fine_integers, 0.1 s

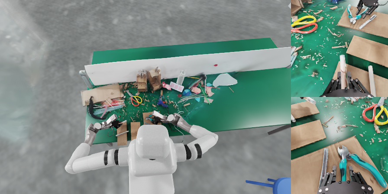R 384 -53 25, 29 65 -71, 92 -40 1, 33. L 361 254 59, 31 -70 -64, -91 -41 1, 15. Camera -129 36 1399, 49 -2 -87, -7 -100 -1
38430,-5335,2475,-21457,-14171,-8997,3274,36067,25370,5943,20923,-13504,9721,1501

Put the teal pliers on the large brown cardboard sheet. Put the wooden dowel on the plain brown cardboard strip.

38104,-5990,4195,-21496,-14155,-8967,3418,35200,25346,5567,19575,-14869,9208,0
